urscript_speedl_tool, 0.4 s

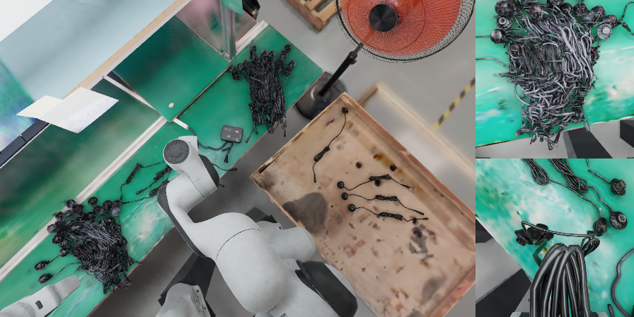R -160 864 105, -1 100 -3, -6 3 100, 23. L -562 793 -309, 0 100 5, 81 -3 59, 78. Camera 1246, 0 99 16, 100 0 0

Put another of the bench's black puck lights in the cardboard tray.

speedl(in_tool([-0.104, 0.097, -0.010, -0.01, -0.01, 0.04]), a=5) # right
rq_move(213) # right
speedl(in_tool([0.000, 0.000, 0.000, 0.00, 0.00, 0.00]), a=5) # left
rq_move(0) # left
